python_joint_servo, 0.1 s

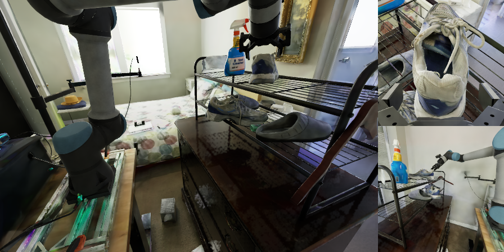R joints -211 -80 83 -107 -45 -76, 678 -52 419, 51 52 -68, 75 -66 7, 85. Camera 274 -548 439, 21 88 -43, 96 -26 -6
arm.servo_j([-3.691, -1.389, 1.451, -1.870, -0.780, -1.331])
arm.gripper.move(0.085)

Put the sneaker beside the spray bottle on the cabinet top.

arm.servo_j([-3.675, -1.374, 1.459, -1.903, -0.784, -1.320])
